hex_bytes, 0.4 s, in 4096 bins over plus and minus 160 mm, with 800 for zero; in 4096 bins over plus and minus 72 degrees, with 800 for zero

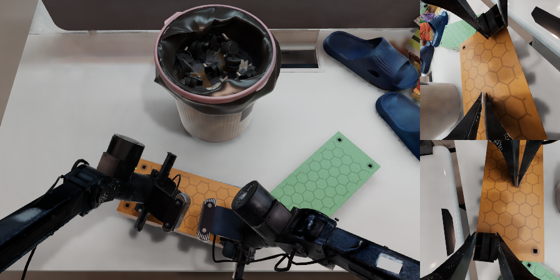R 21 749 165, -49 86 14, 26 -1 97, 28. L -73 756 244, 69 72 6, -44 49 -75, 0. Camera 855, -2 89 45, 100 2 0

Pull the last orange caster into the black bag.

8907F16D680B7F67FEFFF8048028017F98037FCFFF
